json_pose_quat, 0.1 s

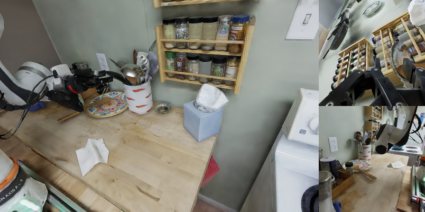R 403 -90 280, 35 -91 22, 58 2 -81, 40. Camera 34 -547 513, 69 44 -58, 48 -87 -8
{"arm": {"position": [0.403, -0.090, 0.280], "rotation": [0.357, 0.071, 0.620, -0.695], "gripper": 0.040}}

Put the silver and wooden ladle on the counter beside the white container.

{"arm": {"position": [0.410, -0.085, 0.278], "rotation": [0.396, 0.056, 0.598, -0.695]}}
